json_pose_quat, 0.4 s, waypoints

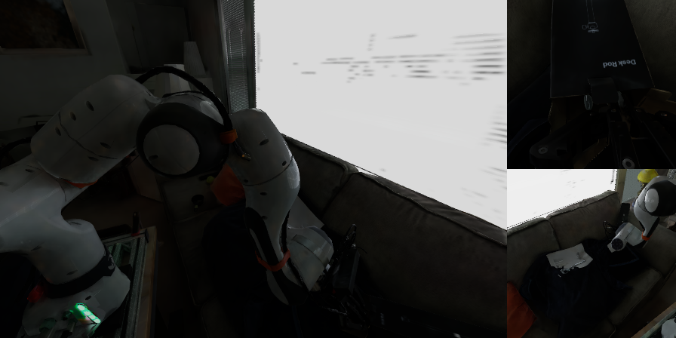R 659 -275 341, 51 -65 -57, -78 -62 1, 9. Camera 282 -447 969, 29 84 -46, 94 -34 -2
{"arm": {"position": [0.659, -0.275, 0.341], "rotation": [0.204, 0.799, -0.384, 0.416], "gripper": 0.009}}

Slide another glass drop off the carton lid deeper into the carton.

{"arm": {"position": [0.659, -0.276, 0.341], "rotation": [0.209, 0.804, -0.377, 0.410]}}
